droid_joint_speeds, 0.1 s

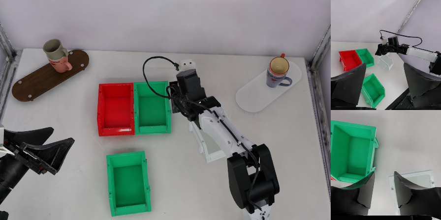R joints 25 116 92 -21 7 8, 491 -90 125, 71 20 -68, 26 -97 -1, 42. L joints -5 31 55 -16 26 -31, 204 203 413, 85 -51 14, -51 -72 47, 83. Camera -179 -64 1196, 51 2 -86, 5 -100 0

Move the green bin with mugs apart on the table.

[0.13, 0.23, 0.35, -0.13, 0.22, 0.15, 0.49, 0.00, 0.00, 0.00, 0.00, 0.00, 0.00, 0.00]
